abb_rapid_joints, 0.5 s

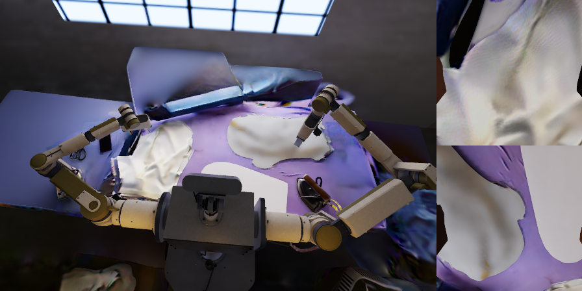R joints 28 39 -101 -67 -108 -4, 426 -381 406, -2 1 -100, -84 54 2, 84. L joints -1 28 -112 -76 86 -68, 504 444 221, 25 9 -96, 31 -95 -1, 84. Camera -168 -22 1323, 49 2 -87, 8 -100 2
T_ROB_R: MoveAbsJ [27.8,38.6,-101.1,-66.6,-107.8,-4.4], vmax, fine, tool0;
T_ROB_R: g_MoveTo 84.0;
T_ROB_L: MoveAbsJ [-1.0,28.3,-111.7,-76.3,85.5,-68.1], vmax, fine, tool0;
T_ROB_L: g_MoveTo 84.0;

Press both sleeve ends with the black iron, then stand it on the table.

T_ROB_R: MoveAbsJ [8.3,31.8,-105.4,-80.0,-111.9,1.5], vmax, fine, tool0;
T_ROB_L: MoveAbsJ [-0.9,28.1,-111.6,-76.2,85.6,-68.1], vmax, fine, tool0;
